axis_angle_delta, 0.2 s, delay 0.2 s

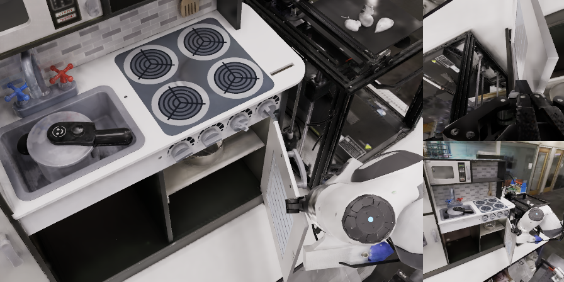R 414 -33 411, 45 -33 -83, 60 80 0, 0. Camera 163 470 1344, 43 -40 -81, -68 -73 0

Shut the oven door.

position: 5.7 5.8 -2.0; rotation: -0.64 -0.76 0.10 4.5
